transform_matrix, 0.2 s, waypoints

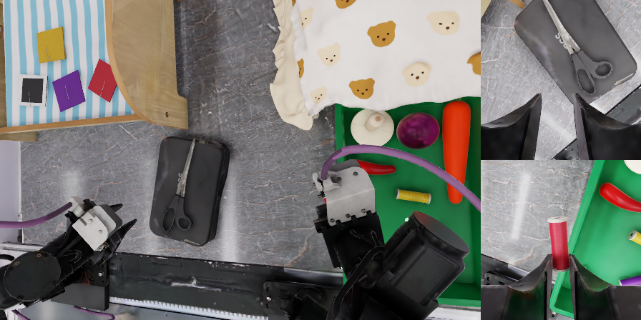R 200 -359 146, 45 29 -85, 33 -93 -14, 19. L 192 26 191, 50 -34 -79, -71 -68 -15, 35. Camera 301 -349 675, -1 29 -96, 1 -96 -29
right matrix: 0.829 0.334 0.448 0.200 0.220 -0.932 0.288 -0.359 0.513 -0.140 -0.847 0.146; gripper: 0.019
left matrix: 0.490 -0.714 0.501 0.192 -0.643 -0.684 -0.345 0.026 0.588 -0.153 -0.794 0.191; gripper: 0.035

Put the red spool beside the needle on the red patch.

right matrix: 0.862 0.372 0.344 0.201 0.227 -0.890 0.395 -0.316 0.454 -0.263 -0.852 0.162; gripper: 0.006
left matrix: 0.321 -0.803 0.501 0.195 -0.712 -0.554 -0.431 0.020 0.624 -0.219 -0.750 0.193; gripper: 0.036
